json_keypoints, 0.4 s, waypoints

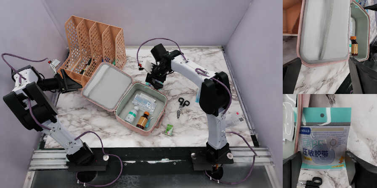R 393 -52 97, 16 35 -92, 96 -26 6, 66. L 326 367 165, 46 -78 -42, -28 -58 77, 79. Camera -114 44 854, 49 -1 -87, -1 -100 0
{"right": {"points": [374.1, -93.8, 207.7, 351.1, -40.7, 94.0, 434.3, -63.4, 99.5]}, "left": {"points": [269.9, 460.4, 215.2, 311.8, 338.2, 203.1, 339.5, 395.0, 127.4]}}

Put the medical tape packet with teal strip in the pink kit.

{"right": {"points": [297.2, -40.6, 218.0, 308.2, 15.2, 110.0, 348.6, -4.4, 113.4]}, "left": {"points": [269.3, 459.9, 214.7, 311.4, 337.8, 202.7, 339.8, 394.8, 127.5]}}
